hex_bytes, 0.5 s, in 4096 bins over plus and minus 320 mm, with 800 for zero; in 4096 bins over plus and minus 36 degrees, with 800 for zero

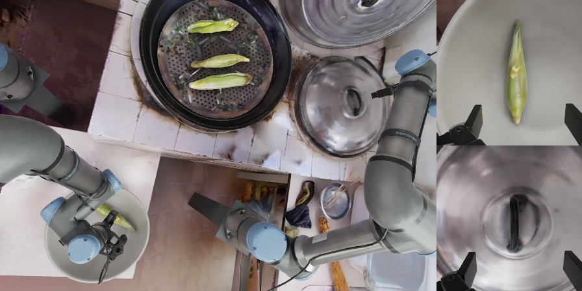R 926 803 268, 1 100 0, 95 0 30, 88. L -69 1144 -242, 14 99 -2, -54 6 -84, 84. Camera 1030, 31 95 6, 95 -31 0

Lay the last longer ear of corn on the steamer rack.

8008008008008008000007A580BAB074E7B28203B2
